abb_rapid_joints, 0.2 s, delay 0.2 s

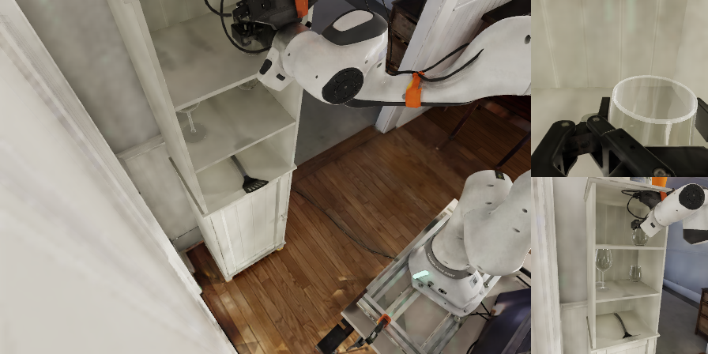R joints 34 -15 -10 -117 -95 145 -80, 648 179 959, 97 -18 -17, -18 -98 0, 75. Camera 79 605 1396, 41 -34 -85, -63 -77 0
MoveAbsJ [34.0,-14.9,-10.4,-116.8,-95.2,145.3,-80.2], vmax, fine, tool0;
g_MoveTo 74.7;

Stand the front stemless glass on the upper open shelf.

MoveAbsJ [34.0,-15.3,-10.3,-117.0,-94.9,145.1,-80.5], vmax, fine, tool0;
g_MoveTo 88.4;
